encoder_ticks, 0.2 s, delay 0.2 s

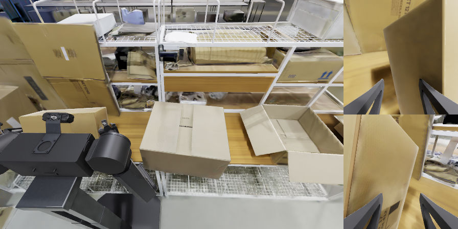R joints 1 12 38 -125 -6 -8 37, 341 11 285, 81 56 -19, 57 -82 -1, 56. L joints -24 -54 35 70 68 -64 -23, 311 540 273, 83 -48 -27, -45 -87 17, 53. Camera -268 -427 1014, 70 2 -71, 2 -100 -1
2063,2182,2484,628,1981,1958,2471,56,1773,1438,2449,2843,2826,1317,1781,53

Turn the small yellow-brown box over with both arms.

2062,2184,2470,690,1942,1960,2428,57,1872,1429,2350,2801,2807,1336,1768,55
